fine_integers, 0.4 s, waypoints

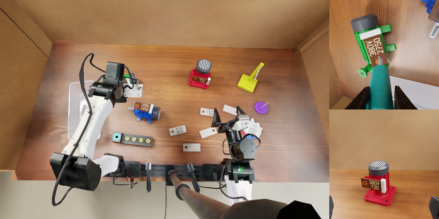R 242 -223 224, 99 15 3, 16 -99 -7, 95. L 332 241 214, 50 13 -86, -86 -4 -51, 22. Camera -37 23 930, 36 2 -93, 4 -100 -1
24212,-22272,22416,-20821,-881,-21322,9460,33166,24118,21408,-19456,18072,-4023,2164

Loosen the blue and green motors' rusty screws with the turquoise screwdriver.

24211,-22284,22445,-20814,-872,-21335,9460,33250,27324,17808,-16672,17860,-3966,0
